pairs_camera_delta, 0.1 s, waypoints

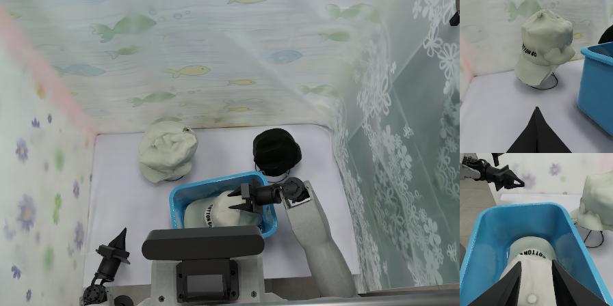R 6 152 1192, -89 21 41, -6 -94 34, 35. L -346 258 1242, 29 -85 45, 96 28 -10, 0. Camera 1408, 0 -36 -93

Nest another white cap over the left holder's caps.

R: position x=+11 y=+10 z=+4 rotation rx=-0.9 ry=-2.0 rz=-0.1 grip=+2 | L: position x=+0 y=+0 z=+0 rotation rx=+0.0 ry=+0.4 rz=+0.2
